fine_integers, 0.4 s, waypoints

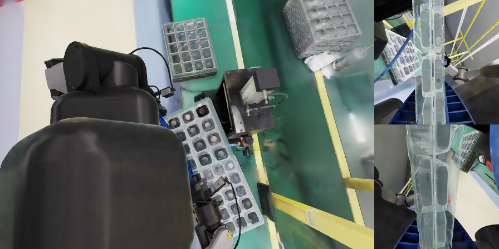R 143 1 215, -22 98 -1, 33 7 -94, 28. L 85 136 209, 52 -85 10, -32 -8 94, 28. Camera 142 3 923, 2 19 -98, 99 -12 0
14310,135,21477,-15145,-4435,-979,2804,8541,13626,20912,14993,1695,7061,2781

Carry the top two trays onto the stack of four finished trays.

14179,233,21528,-15145,-4435,-979,0,8541,13686,20832,14993,1695,7061,6762
